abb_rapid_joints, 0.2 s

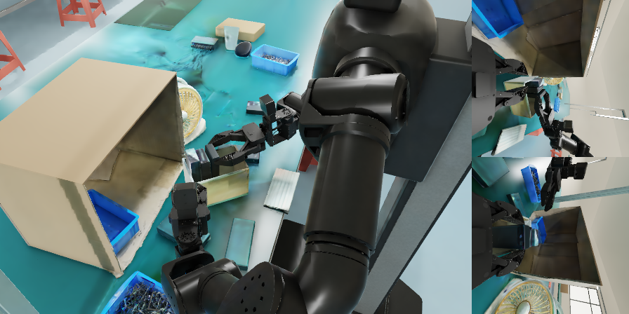R joints -18 -49 78 -104 -29 -22 -21, 364 7 141, 71 69 -15, 70 -71 0, 66. L joints 13 72 -34 -104 44 -28 -24, 351 171 173, 47 -85 -24, -88 -48 0, 30. Camera 7 705 872, 27 -67 -69, -93 -38 0
T_ROB_R: MoveAbsJ [-18.5,-48.8,78.0,-104.5,-29.4,-22.1,-21.0], vmax, fine, tool0;
T_ROB_R: g_MoveTo 66.3;
T_ROB_L: MoveAbsJ [13.1,71.8,-33.7,-104.5,43.5,-27.6,-23.8], vmax, fine, tool0;
T_ROB_L: g_MoveTo 29.7;

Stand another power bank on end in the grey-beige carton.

T_ROB_R: MoveAbsJ [-18.3,-48.4,78.1,-103.6,-29.5,-22.2,-20.9], vmax, fine, tool0;
T_ROB_R: g_MoveTo 47.5;
T_ROB_L: g_MoveTo 29.6;
